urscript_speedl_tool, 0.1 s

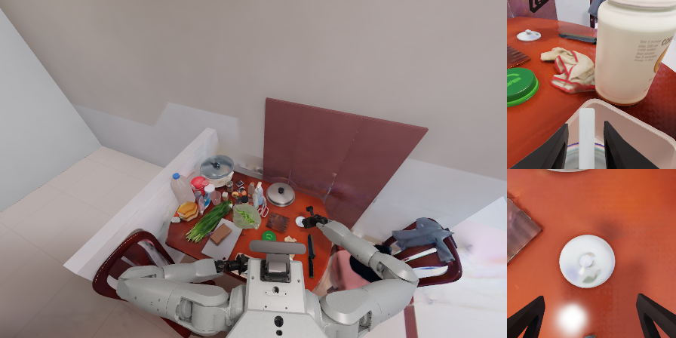R 389 1274 694, -19 82 54, 95 1 33, 80. L -15 1267 402, 92 32 22, 23 -1 -97, 31. Camera 1383, 0 72 69, 100 1 0

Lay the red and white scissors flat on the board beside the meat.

speedl(in_tool([0.000, 0.000, 0.000, 0.00, 0.00, 0.00]), a=5) # right
rq_move(25) # right
speedl(in_tool([0.000, 0.000, 0.000, 0.00, 0.00, 0.00]), a=5) # left
rq_move(163) # left
